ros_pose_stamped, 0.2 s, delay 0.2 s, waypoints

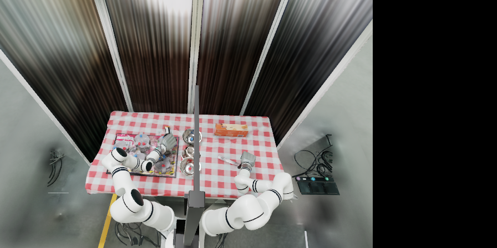R 412 -312 47, 17 44 -88, 94 -34 1, 59, tips -27 89 124, -40 136 139, -35 88 77, -47 85 61, -66 89 51. L 497 167 64, 24 25 -94, 68 -73 -2, 93, tips 9 76 135, 22 156 141, 29 86 94, 42 85 73, 60 88 60. Camera -195 20 1352, 56 2 -83, 7 -100 2
right_pose: {position: {x: 0.4117, y: -0.3122, z: 0.0465}, orientation: {x: -0.795, y: -0.556, z: -0.199, w: 0.135}}
right_gripper: {position: 0.0587}
right_thumb: {thumb_x: -0.0266, thumb_y: 0.0893, thumb_z: 0.1236}
right_index: {index_x: -0.0396, index_y: 0.1357, index_z: 0.1389}
right_middle: {middle_x: -0.0348, middle_y: 0.0879, middle_z: 0.0769}
right_ring: {ring_x: -0.0473, ring_y: 0.0848, ring_z: 0.0614}
right_little: {little_x: -0.0661, little_y: 0.0894, little_z: 0.0506}
left_pose: {position: {x: 0.4975, y: 0.1674, z: 0.0644}, orientation: {x: -0.916, y: -0.360, z: -0.162, w: 0.073}}
left_gripper: {position: 0.0935}
left_thumb: {thumb_x: 0.0085, thumb_y: 0.0764, thumb_z: 0.1346}
left_index: {index_x: 0.0217, index_y: 0.1562, index_z: 0.1412}
left_middle: {middle_x: 0.0288, middle_y: 0.0858, middle_z: 0.0943}
left_ring: {ring_x: 0.0417, ring_y: 0.0853, ring_z: 0.0727}
left_little: {little_x: 0.0596, little_y: 0.0882, little_z: 0.0604}

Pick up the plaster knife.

right_pose: {position: {x: 0.4113, y: -0.3123, z: 0.0467}, orientation: {x: -0.796, y: -0.556, z: -0.199, w: 0.135}}
right_gripper: {position: 0.0562}
right_index: {index_x: -0.0396, index_y: 0.1358, index_z: 0.1389}
left_pose: {position: {x: 0.5041, y: 0.1675, z: 0.0806}, orientation: {x: -0.913, y: -0.362, z: -0.174, w: 0.069}}
left_gripper: {position: 0.0690}
left_index: {index_x: 0.0217, index_y: 0.1561, index_z: 0.1412}
